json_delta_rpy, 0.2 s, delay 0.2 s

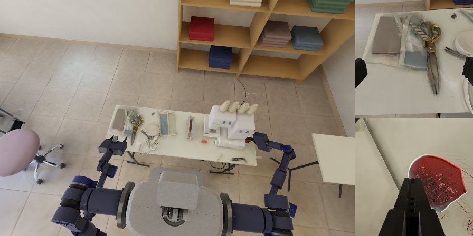R 540 -539 28, 44 53 -72, -46 -56 -69, 0. L 383 427 170, 80 0 -60, -2 -100 -3, 82. Camera 19 9 1312, 44 3 -90, 11 -99 2

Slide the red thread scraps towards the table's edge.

{"right": {"position": {"x": -1.1, "y": -2.3, "z": 2.0}}}
